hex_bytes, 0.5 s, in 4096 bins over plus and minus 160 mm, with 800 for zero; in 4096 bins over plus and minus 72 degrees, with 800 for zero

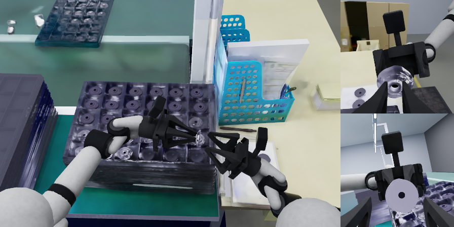R 98 688 469, -87 -40 30, 22 22 95, 54. L 50 683 487, 97 0 -24, -23 -3 -97, 15. Camera 949, -1 77 64, 100 1 0

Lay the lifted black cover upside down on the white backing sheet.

78283891180080080063A8037F77FF803806802E26
